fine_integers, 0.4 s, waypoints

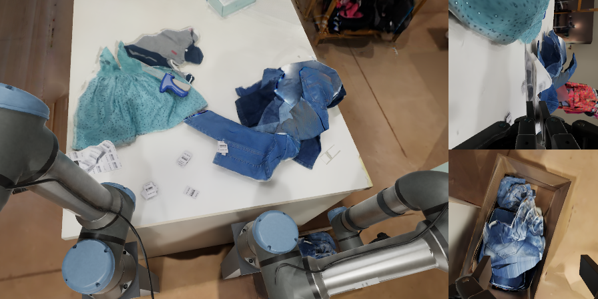R -89 -702 -265, 6 -17 -98, -94 -34 0, 87. L 316 306 118, 30 -90 -31, 10 -29 95, 8. Camera -116 3 977, 43 -17 -89, -19 -98 10
-8945,-70212,-26544,24816,-17421,2187,8664,31558,30619,11845,18644,3015,2127,765

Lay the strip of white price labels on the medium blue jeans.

-8946,-70199,-26560,24809,-17411,2197,8743,35397,15180,14001,18826,594,380,13
